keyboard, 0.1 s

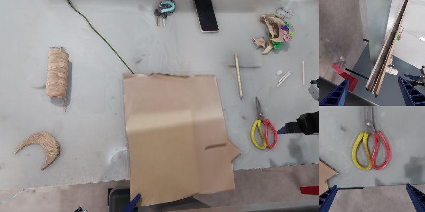R 529 557 84, 0 100 0, 100 0 5, 103. L 72 691 -117, 57 33 75, -4 -91 42, 76. Camera 700, 19 95 24, 98 -20 0

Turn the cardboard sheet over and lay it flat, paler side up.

L> d4 r6 w8 x14
